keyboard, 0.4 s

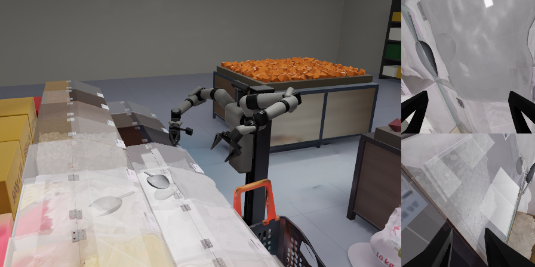R -157 767 1943, 1 50 -87, 2 -87 -50, 35. L 86 639 1481, -66 71 -24, 73 68 -1, 87. Base. Camera 778, 0 34 94, 100 0 0

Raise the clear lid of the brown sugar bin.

R> a14 r21 w64 k2 e11 l8 z18 L> a20 f7 w50 i1 e10 j2 z2 B 0 0 0.1
